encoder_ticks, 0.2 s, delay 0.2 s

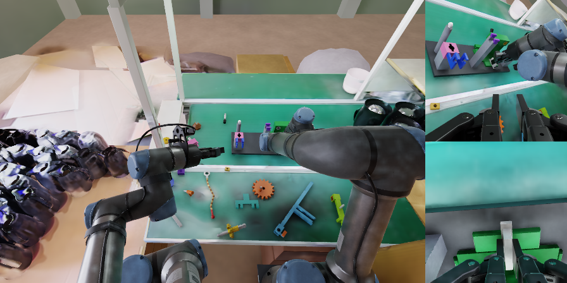R joints -88 -118 -109 -28 89 185, 642 -353 34, 27 -1 -96, 8 100 2, 11. L joints -70 -57 -146 -38 32 14, 390 -5 306, 53 -71 -45, -42 -69 59, 20. Camera -85 -1 914, 65 2 -76, 3 -100 -1
1042,707,813,1727,3062,4158,11,1251,1397,392,1619,2408,2210,20

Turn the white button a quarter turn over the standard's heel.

1043,707,812,1730,3061,4161,22,1251,1397,392,1619,2408,2210,20
